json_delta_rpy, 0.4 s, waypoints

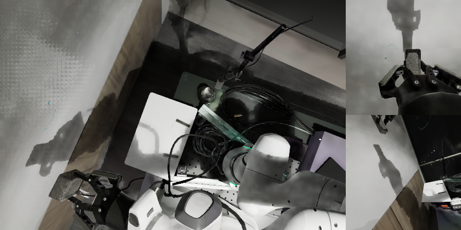R 460 178 684, 94 -5 -34, 5 100 0, 50. Camera 305 -14 1545, 1 -4 -100, -93 -37 0

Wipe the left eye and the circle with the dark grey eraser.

{"arm": {"position": {"x": -13.8, "y": -9.0, "z": -71.1}, "rotation": {"roll": 0.4, "pitch": 13.2, "yaw": 1.5}, "grip": 0.10}}
